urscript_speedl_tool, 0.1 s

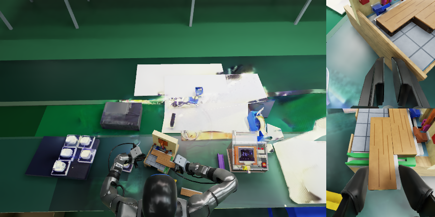R 46 1095 360, -76 57 31, 39 1 92, 40. L -123 1107 417, 74 57 35, 43 0 -90, 10. Camera 1178, -1 82 57, 100 1 0

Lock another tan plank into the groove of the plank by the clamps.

speedl(in_tool([0.016, -0.002, 0.022, 0.00, 0.00, 0.00]), a=5) # right
rq_move(255) # right
speedl(in_tool([0.000, 0.000, 0.000, 0.00, 0.00, 0.00]), a=5) # left
rq_move(227) # left
